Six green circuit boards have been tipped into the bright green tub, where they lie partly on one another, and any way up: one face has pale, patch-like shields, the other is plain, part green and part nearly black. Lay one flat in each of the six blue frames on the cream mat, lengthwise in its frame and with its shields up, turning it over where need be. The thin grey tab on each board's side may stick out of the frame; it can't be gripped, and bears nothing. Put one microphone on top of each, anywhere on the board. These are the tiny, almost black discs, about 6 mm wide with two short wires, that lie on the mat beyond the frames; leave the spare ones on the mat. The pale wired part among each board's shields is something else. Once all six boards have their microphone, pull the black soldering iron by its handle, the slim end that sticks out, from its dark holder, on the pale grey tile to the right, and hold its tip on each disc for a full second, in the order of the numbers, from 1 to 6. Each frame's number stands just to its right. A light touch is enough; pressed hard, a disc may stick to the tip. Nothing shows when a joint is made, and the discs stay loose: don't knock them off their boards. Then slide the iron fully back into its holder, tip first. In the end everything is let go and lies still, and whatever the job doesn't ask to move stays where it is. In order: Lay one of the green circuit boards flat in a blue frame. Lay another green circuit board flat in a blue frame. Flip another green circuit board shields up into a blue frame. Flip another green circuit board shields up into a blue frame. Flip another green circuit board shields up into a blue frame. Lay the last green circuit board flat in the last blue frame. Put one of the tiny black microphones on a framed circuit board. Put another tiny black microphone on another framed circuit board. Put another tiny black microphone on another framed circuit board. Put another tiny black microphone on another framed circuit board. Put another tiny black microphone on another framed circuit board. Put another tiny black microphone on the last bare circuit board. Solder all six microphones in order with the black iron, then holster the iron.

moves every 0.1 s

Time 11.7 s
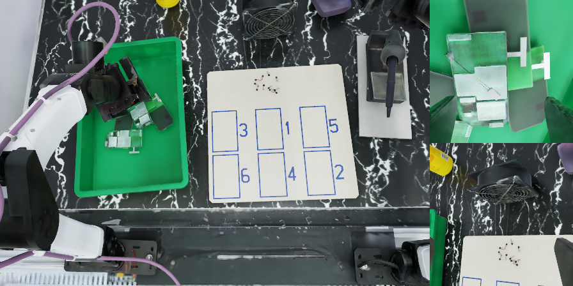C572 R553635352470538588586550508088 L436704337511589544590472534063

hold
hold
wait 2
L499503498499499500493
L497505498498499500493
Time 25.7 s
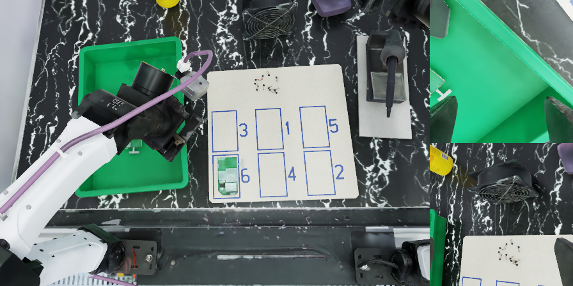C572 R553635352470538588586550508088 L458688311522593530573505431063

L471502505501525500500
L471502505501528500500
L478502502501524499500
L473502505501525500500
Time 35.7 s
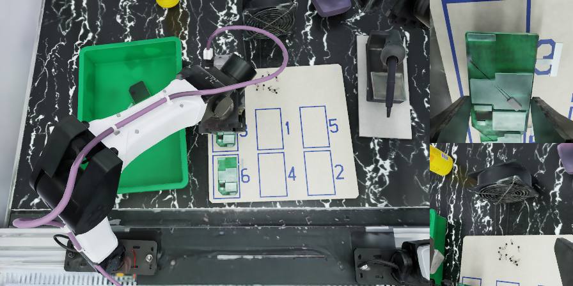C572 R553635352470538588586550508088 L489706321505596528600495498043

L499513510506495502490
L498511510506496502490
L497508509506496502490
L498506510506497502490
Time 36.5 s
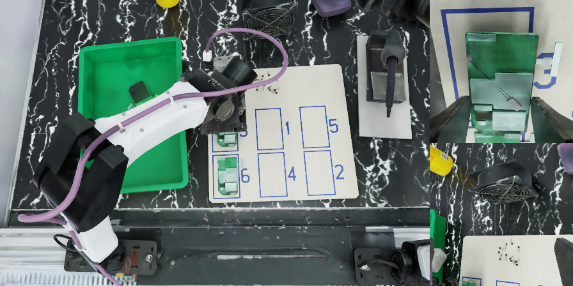C572 R553635352470538588586550508088 L489709322504595531600496501043

L498502506504499502490
L499501504
hold
hold
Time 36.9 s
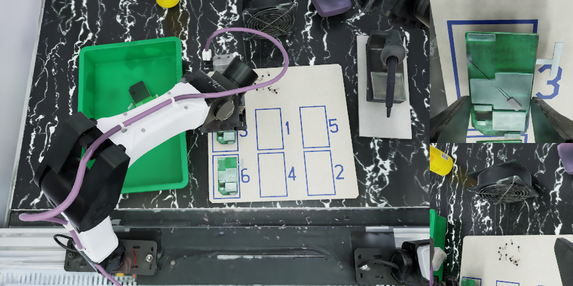C572 R553635352470538588586550508088 L489709323502594534600497502043

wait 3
L499504498498500501490
L498507497
L498509496497499502490
L498510496497498502490
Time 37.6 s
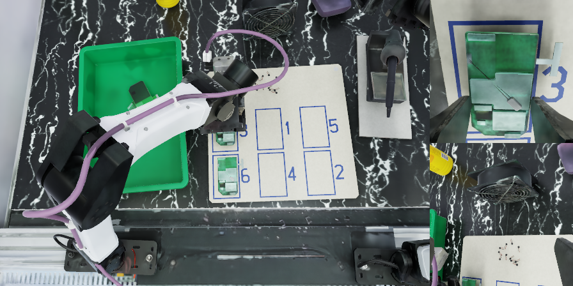C572 R553635352470538588586550508088 L488711323501595532600498502043

L498510496497498502490
L498509496498498502490
L498505497
L498503498
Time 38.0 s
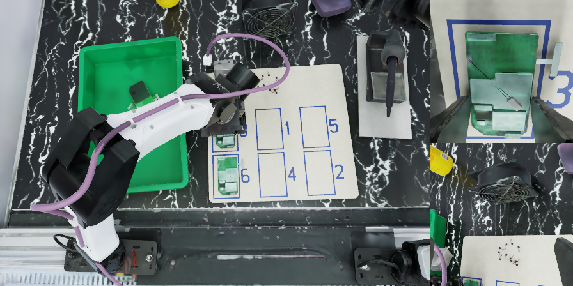C572 R553635352470538588586550508088 L488713322499595531600500503043

hold
hold
hold
L499501500499499501521
L499501500499499501521
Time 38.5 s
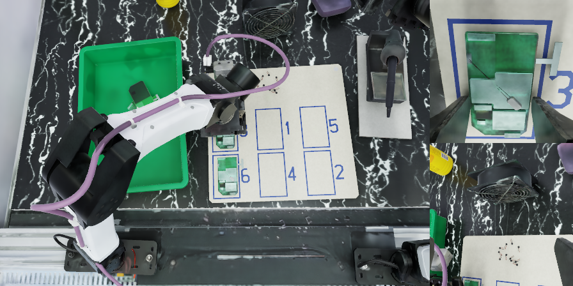C572 R553635352470538588586550508088 L488714322499595530600500504053

L499500500499499500519
hold
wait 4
L501498500
L504474503504501496500
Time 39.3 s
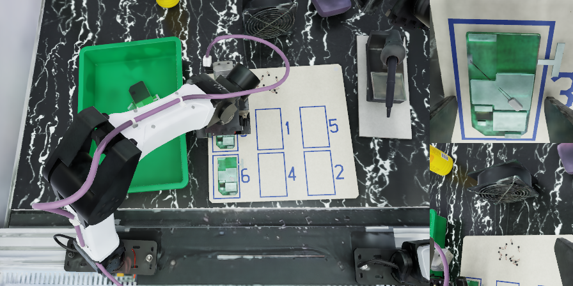C572 R553635352470538588586550508088 L488714322498595530600501504063

L508450507509501493500
L500431508509502493500
L493415511509503494500
L476431510507504497500
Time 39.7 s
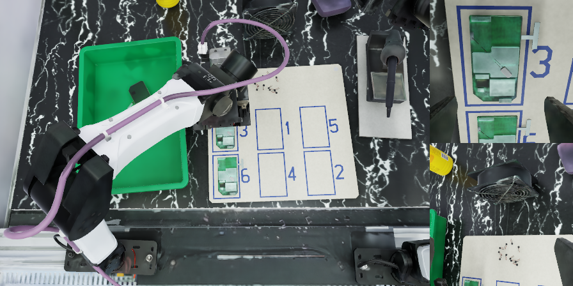C572 R553635352470538588586550508088 L488697324503593536600495503063

L460457505503504501500
L447481500500505503500
L458493497499505503500
L460497495499506502500
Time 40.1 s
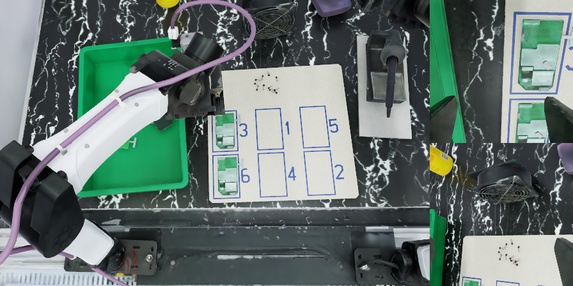C572 R553635352470538588586550508088 L474690325501593537600498504063

L463496497501507501500
L457496499501507500500
L465495502502506499500
L467494504503507499500
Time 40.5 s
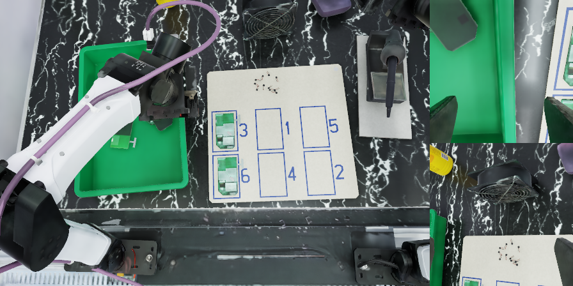C572 R553635352470538588586550508088 L461689324499593536600500502063

L467496503503508499500
L460498503503508499500
L467497504504507499500
L468497505504508499500
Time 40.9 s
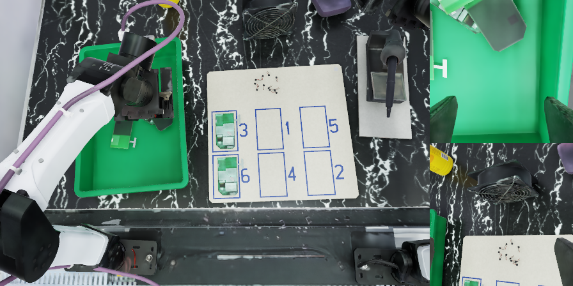C572 R553635352470538588586550508088 L449689324498594535600502501063

L469498505505509499500
L462501506504509499500
L468500505504507499500
L472506506505508499500
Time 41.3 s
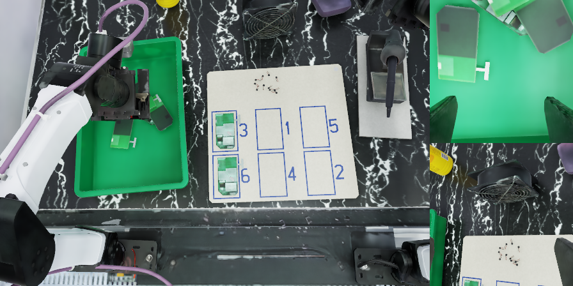C572 R553635352470538588586550508088 L437690325498594535600503499063

L473514506505509499500
L470520506505509499500
L475515508506507499500
L486516510507508499500
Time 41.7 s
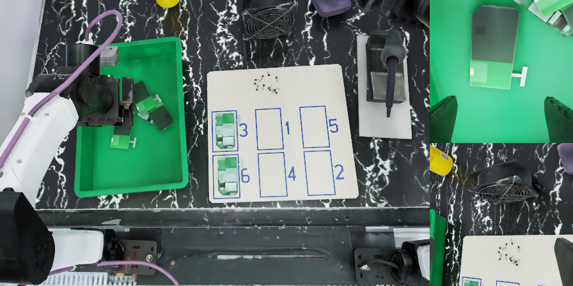C572 R553635352470538588586550508088 L428696324498594534600504497063

L496517511507508498500
L499520510506507498500
L499519509505505498500
L499517510505504498500
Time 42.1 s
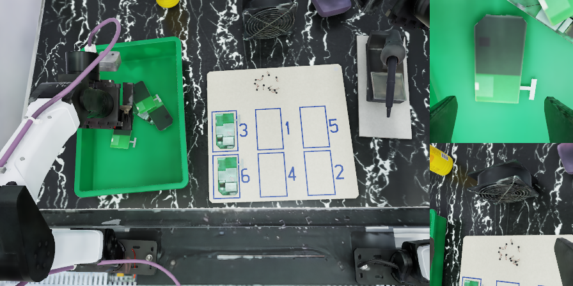C572 R553635352470538588586550508088 L426702324499593536600504493063

L500515508505504498500
L499513508505503498500
L500512507504503499500
L500511507504503499500
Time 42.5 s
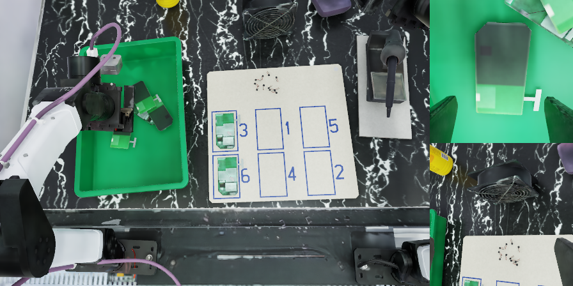C572 R553635352470538588586550508088 L426705325499593537600504492063

L499512507503503499500
L499510505503503499500
L500507505503503498500
L500505505503502498500
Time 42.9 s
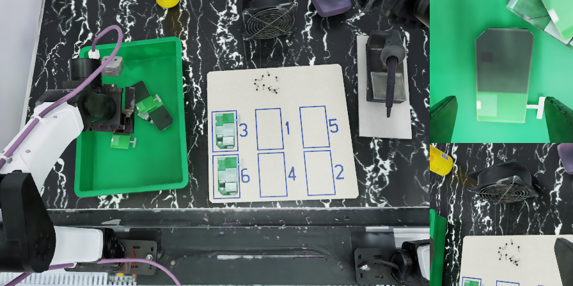C572 R553635352470538588586550508088 L425707325499593537600504492063

L501503505503502498500
L501503504503502498500
L501503503502502498500
L501503503502502498500
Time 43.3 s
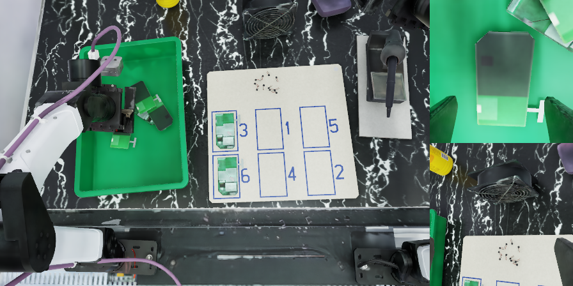C572 R553635352470538588586550508088 L425707325500592539600504491063

L501501502
L501501502
hold
hold
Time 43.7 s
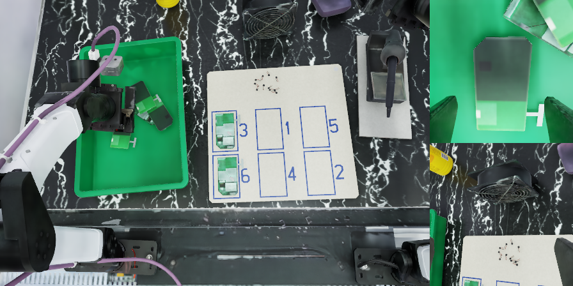C572 R553635352470538588586550508088 L426708326502592540599503490063

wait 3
L500505497498500500500
L500510495496500500500
L500512494495500500500
L499512494495501500500
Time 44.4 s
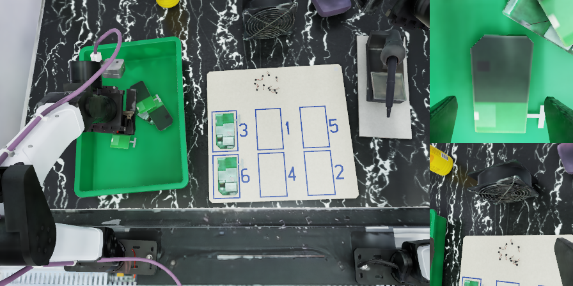C572 R553635352470538588586550508088 L426710325502593537599502490063

L499509495497501500500
L500508496497501500500
L500508496
L501508497497501499500
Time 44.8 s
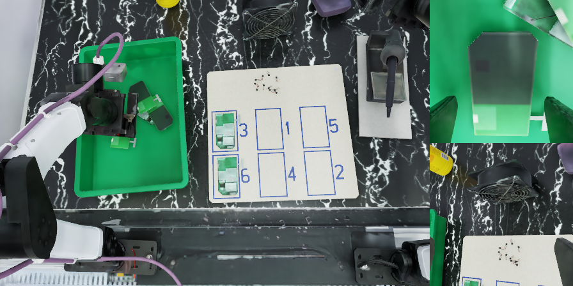C572 R553635352470538588586550508088 L425713324502594533599502489063

L501505498
L500503499
hold
hold
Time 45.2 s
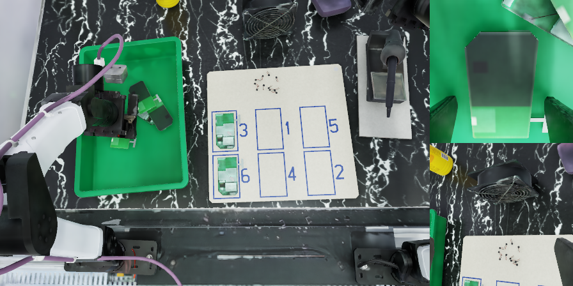C572 R553635352470538588586550508088 L425714323503595532599501489063

hold
L500500500500500501466
L500500500500500501466
L500500500500500501475
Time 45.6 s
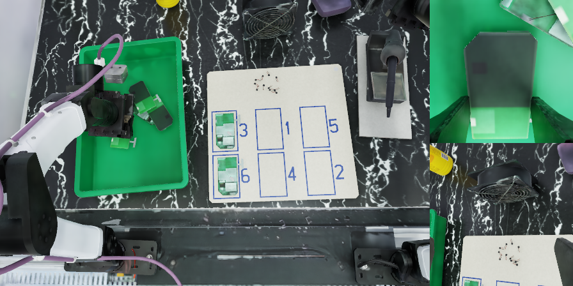C572 R553635352470538588586550508088 L426714323504595532599500488043

L500500500500500501488
L500500500500500501488
L500500500500500500488
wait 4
R494506496498497504500 L500491502503500500490
R488512493496494509500 L500482505506500500490
R483517490494492512500 L500467507508500498490
R480520487494491514500 L500453508510500495490
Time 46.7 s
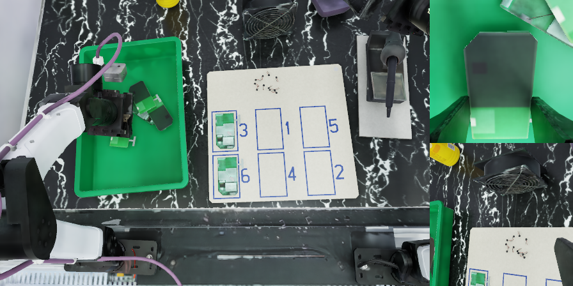C572 R550639351465540585583554509088 L426711324504594535599500488043

R482513489496492512500 L501453508509500495490
R482509489497492513500 L501448508506500488490
R482506488498491514500 L503447506502500482490
R484504489499492512500 L504455502500501482490
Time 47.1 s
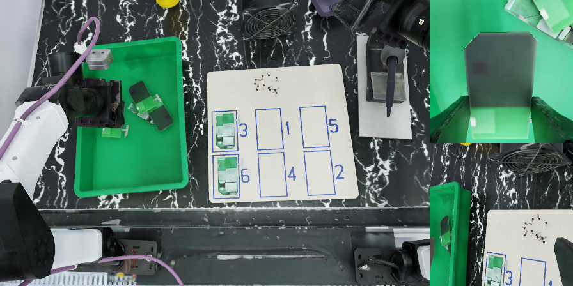C572 R546645348455541580577564511088 L424699327510591540599493491043

R484507488498492513500 L509452499499502479490
R483506488497492514500 L516451494498504477490
R486504489498493512500 L516456494498504479490
R485506488497492513500 L525457495498503477490
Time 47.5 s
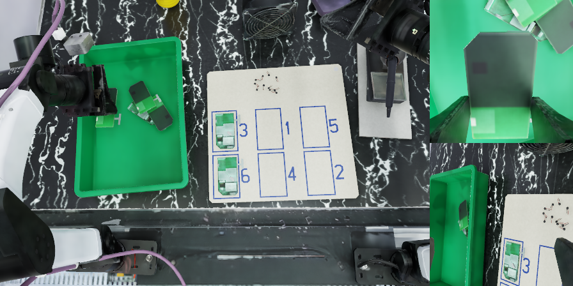C572 R542648346447539575569572512088 L425687328525588540597477491043

R484506488498491514500 L535462493497503475490
R486506489498492512500 L534468493496503478490
R484507488497492513500 L540470495497502476490
R483506488497491513500 L547472496496501474490
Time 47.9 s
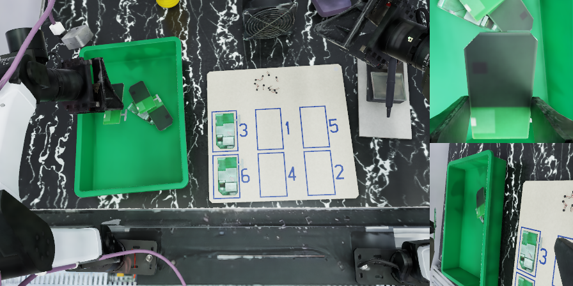C572 R538651343438536570560579513088 L432681326540583537591460490043

R485507489498492512500 L543476496497501477490
R484510488496491512500 L549477498497501475490
R482512488496491513500 L551478498497500474490
R484510489496492512500 L545481499498500476490
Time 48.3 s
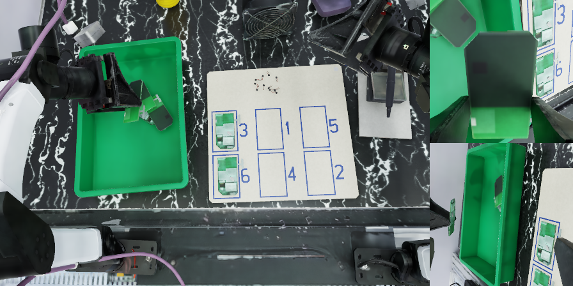C572 R535654341431531565551585513088 L444677326555576534582444490043

R483514489495491512500 L548483498498500475490
R482515489495490513500 L549483499498500473490
R483513490496491512500 L544483500499500476490
R480515488495490512500 L547480500500501475490
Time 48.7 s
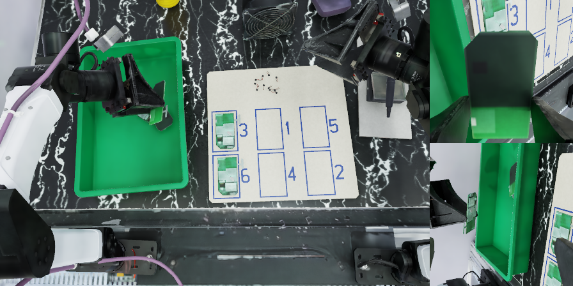C572 R531658339425527560542590511088 L456678325568566531571430494043

R478512488495490513500 L548477502500500473490
R480509489496491512500 L543477501501501476490
R480511488495490512500 L545475500501501474490
R480511488495490513500 L547471502502501473490
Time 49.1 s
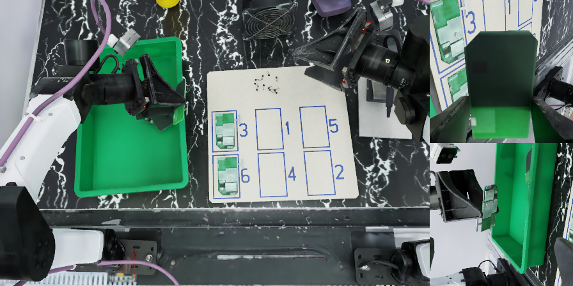C572 R526662337419522554531594509088 L468678325579554530557418498043

R482509489496491511500 L541473501502501476490
R480512488495490512500 L544471501502502475490
R479510488495490513500 L545469503503501473490
R481508489496491511500 L539472502503501476490
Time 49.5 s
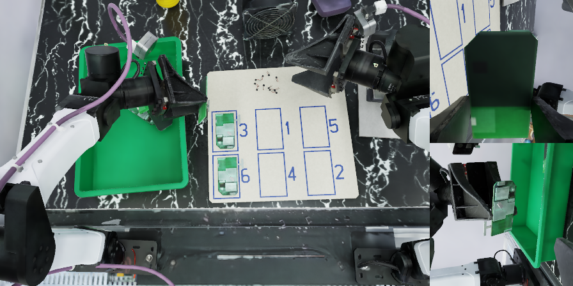C572 R521665336413515547521598506088 L480677325587538530540408500043

R480509488496490511500 L541474501502502475490
R481506489496491511500 L538473504502502476490
R482506490497491511500 L537474503502502477490
R487506490497493508500 L527476501503502482490
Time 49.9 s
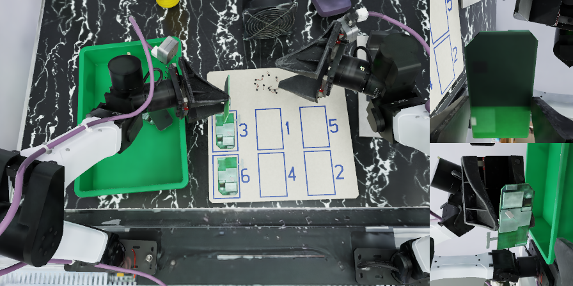C572 R516668334409509541511599504088 L492676325593523529523403503043

R489503491497494507500 L521474502504501484490
R490501491498495507500 L517475503505500486490
R489503492498495506500 L517480503504500487490
R490506492497495505500 L516485500502500489490
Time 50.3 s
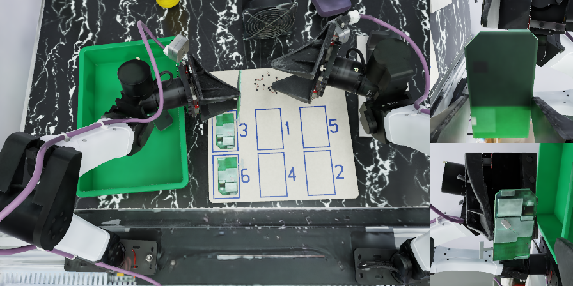C572 R513668334408503538505600503088 L497673325595512528512401502043

R492506492497495504500 L514486500502500490490
R493505493497495504500 L511485501503499491490
R493505493497496503500 L510485501503499492490
R493505494497496503500 L510487501503499492490
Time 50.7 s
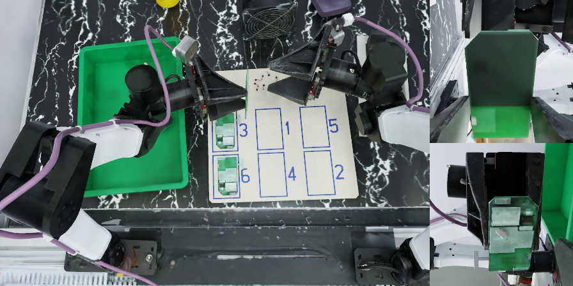C572 R512668334407501536502600501088 L501672325596506528506400502043

R493504494498496503500 L509488500502499493490
R495504495498497502500 L506490501502499494490
R496504495498497501500 L503490501502499496490
R497502495 L501490501503499497490
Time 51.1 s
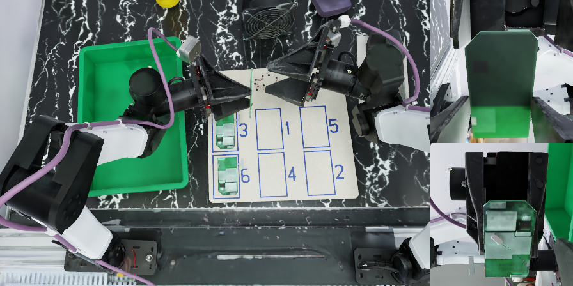C572 R511669333406500535500600500088 L502671325596503528502400502043

R497502495 L501491500503500497490
R497502495 L501492500502500498490
R497502495 L501492500502500498490
R498502496 L501493500
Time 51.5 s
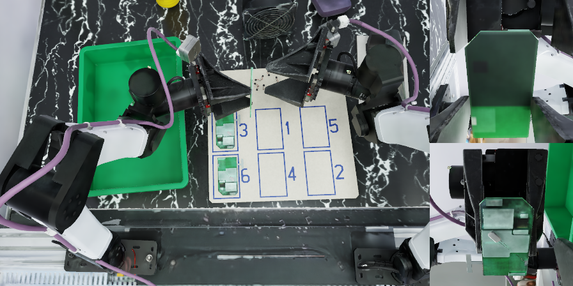C572 R511669333406500534500600500088 L502670325596502528501400501043

R499502497 L501494500
R500502499 L501495500
R500503499 L501496500
R500502500 L500496500
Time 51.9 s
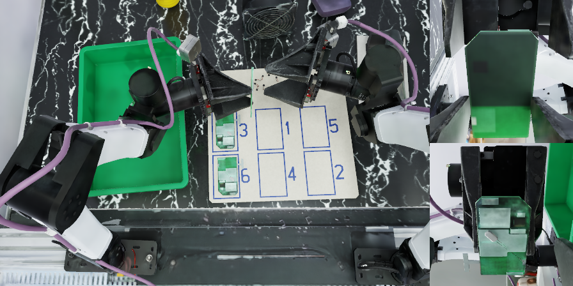C572 R510669332406500533500600500088 L503670325596501528501400501043

L500497500
L500497500
L500497500
L500497500
L500497500
L500497500
L500497500
L500498500
hold
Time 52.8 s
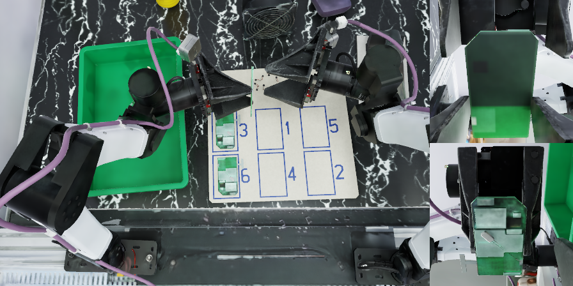C572 R510669332406500533500600500088 L503669325596501528501400500043

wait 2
R495501499500501500500
R490501499
R487501499500502501500
R488500502500503501500
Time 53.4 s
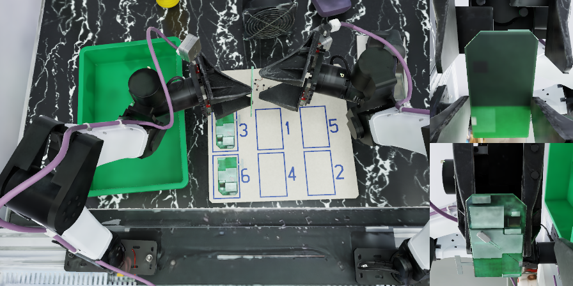C572 R507670330405500531500600499088 L503669325596501528501400500043

R491500505500504501500
R493499506501505501500
R493498506501505501500
R493498505501505501500
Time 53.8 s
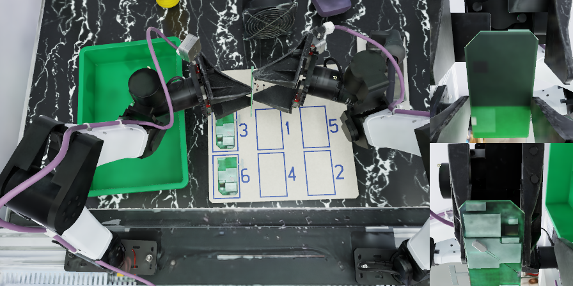C572 R504670330405500532500600499088 L503669325596501528501400500043

R496498505501504501500
R499498506501504501500
R501498506501503501500
R501499505501503501500
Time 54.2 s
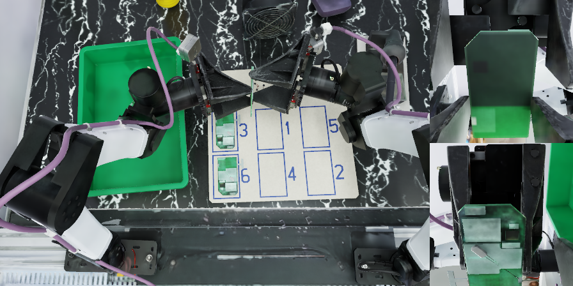C572 R503670330406500533499600498088 L503669325596501528501400500043

R501498505
R501498505
R501498504
R501498503
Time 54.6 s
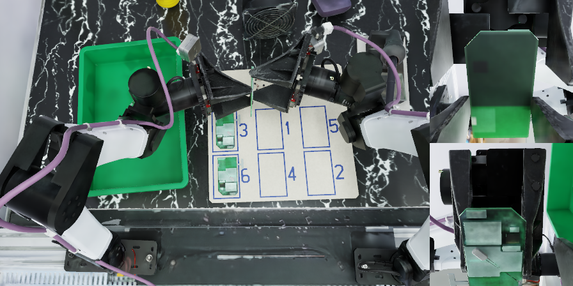C572 R503670331406499535499600499088 L503669325596501528501400500043

R501499502
hold
hold
hold
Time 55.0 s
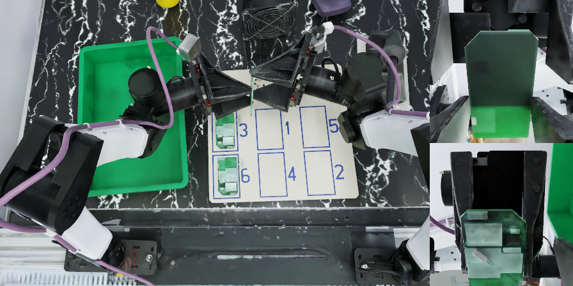C572 R503670331407499536499600500088 L503669325596501528500400500043

R500500500500500500460
R500500500500500500460
R500500500500500500460
R500500500500500500479
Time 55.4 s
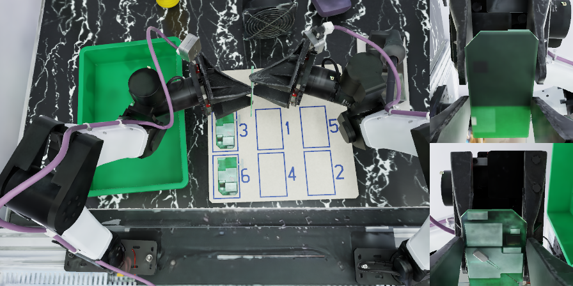C572 R503670331407499536499600500045 L503669325596501528500400500043

R500500500500500500484
R500500500500500500487
R500500500500500500487
R500500500500500500487
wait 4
L500500500500500500535
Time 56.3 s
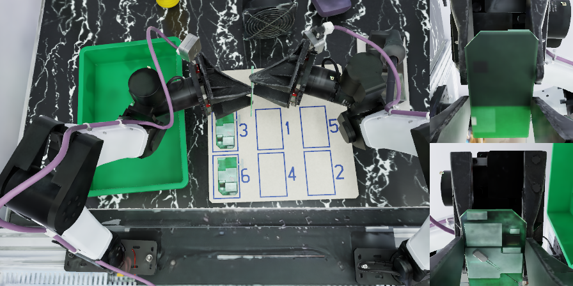C572 R503670331407499536498600499044 L503669325596501528500400500045

L500500500500500500535
L500500500500500500530
hold
hold
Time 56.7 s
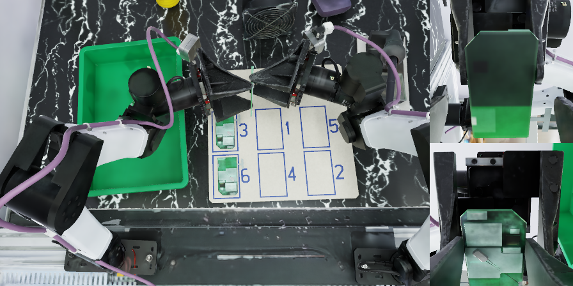C572 R503670331407499536498600499044 L503669325596501528501400500077

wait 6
R511502500500500494490 L485501502499498505500
R521505501500500489490 L470503504498497509500
R521505499500499488490 L469502503498497510500
R524504497501498484490 L463505505497496515500
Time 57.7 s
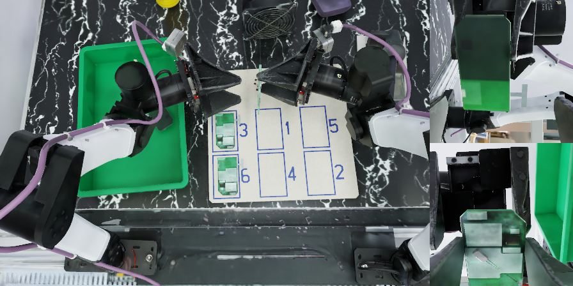C572 R508672333408506538506600498043 L496667328594506533506400499077

R521506493501496479490 L464515503493496520500
R521511492500496475490 L461521504490496525500
R522510494501496473490 L456521507490495527500
R523511494501496472490 L456525506488494529500
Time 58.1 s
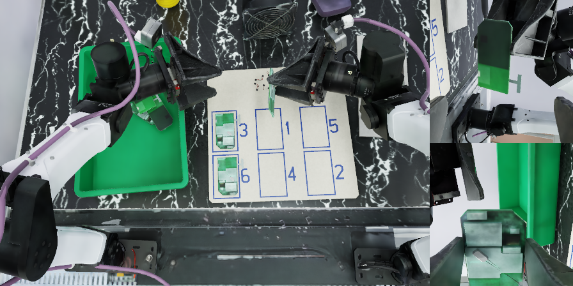C572 R514676333411526538527596499043 L485666332588525540526403502077

R523516493500496470490 L456531504486494529500
R525518493500497470490 L455533503485493530500
R526518492500497470490 L454532502486493530500
R527516492500497470490 L453530503487492530500
